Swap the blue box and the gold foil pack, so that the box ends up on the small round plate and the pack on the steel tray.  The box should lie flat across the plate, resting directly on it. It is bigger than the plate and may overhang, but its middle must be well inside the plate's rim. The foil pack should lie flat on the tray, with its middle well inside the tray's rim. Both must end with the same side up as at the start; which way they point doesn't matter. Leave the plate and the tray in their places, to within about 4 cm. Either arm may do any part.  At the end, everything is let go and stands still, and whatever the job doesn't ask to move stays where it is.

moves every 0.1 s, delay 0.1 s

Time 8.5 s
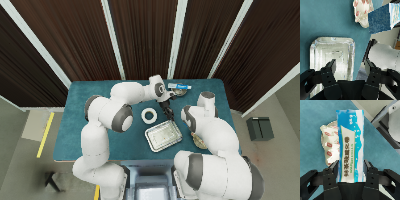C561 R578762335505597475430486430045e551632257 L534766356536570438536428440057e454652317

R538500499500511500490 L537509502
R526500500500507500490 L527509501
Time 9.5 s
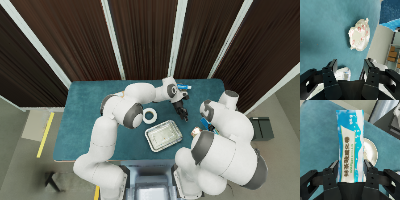C561 R609763335497596474410486458045e559630270 L564775358541565436535424446053e466668327

R522501501499506500490 L525506503499499499500
R525500500499509499490 L526504504
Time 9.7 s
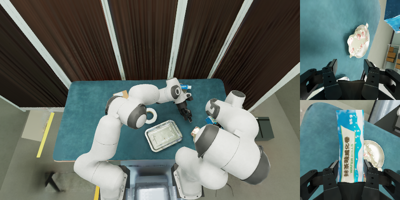C561 R612763335497596473409486461045e561630273 L568776359541564436535423446053e469673328

R535500498499510500490 L533509502498499499500
R527500500499506500490 L526509499
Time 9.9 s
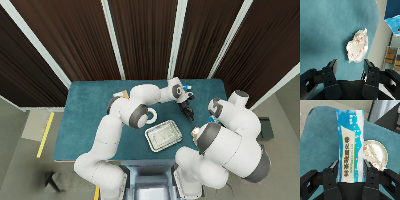C561 R620763335495596473406486469045e564630276 L575777359543563435535422448053e472677329

R517500501500505500490 L510502502
R514499500500506500490 L499497503
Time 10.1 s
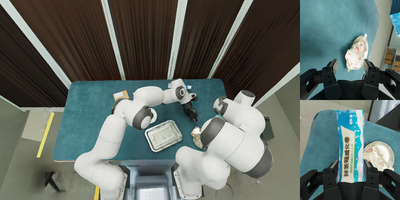C561 R623763335494596473405487472045e566631278 L578779359543562435535422448053e473680330

R518500499500505501490 L498498501
R515501500499504501490
